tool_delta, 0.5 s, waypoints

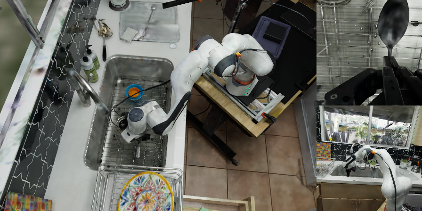R -104 1376 481, -2 100 -1, 100 2 -8, 5. Camera 1492, 0 89 46, 100 0 0

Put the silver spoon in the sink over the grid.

R468489551498501497495
